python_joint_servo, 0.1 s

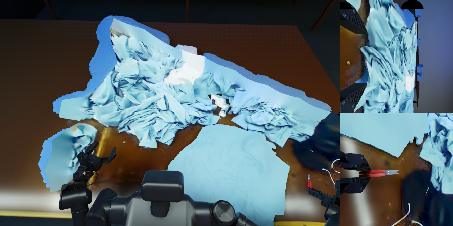R joints 88 -57 -82 -70 -58 33 53, 172 -828 74, 56 -5 -83, -19 -98 -6, 15. L joints 31 12 52 -155 35 50 -34, 377 338 171, 93 -27 -26, -28 -96 0, 108. Camera -99 -34 1185, 57 1 -82, 3 -100 1
right.servo_j([1.534, -0.989, -1.434, -1.220, -1.006, 0.579, 0.922])
right.gripper.move(0.015)
left.servo_j([0.539, 0.217, 0.907, -2.697, 0.617, 0.877, -0.586])
left.gripper.move(0.108)

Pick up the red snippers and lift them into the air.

right.servo_j([1.536, -0.839, -1.559, -1.435, -1.129, 0.592, 0.861])
right.gripper.move(0.000)
